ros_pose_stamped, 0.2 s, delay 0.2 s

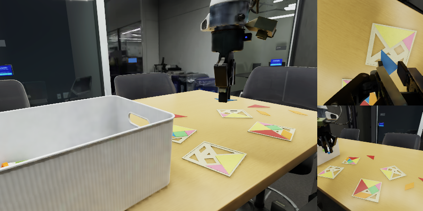R 373 158 167, -2 -1 -100, -52 85 0, 28. Camera 26 535 273, 86 -45 -26, -47 -88 -2
pose: {position: {x: 0.3725, y: 0.1582, z: 0.1672}, orientation: {x: 0.270, y: -0.963, z: 0.004, w: 0.011}}
gripper: {position: 0.0281}

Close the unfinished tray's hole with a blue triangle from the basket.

pose: {position: {x: 0.3780, y: 0.1027, z: 0.1582}, orientation: {x: 0.087, y: -0.996, z: 0.001, w: -0.002}}
gripper: {position: 0.0002}
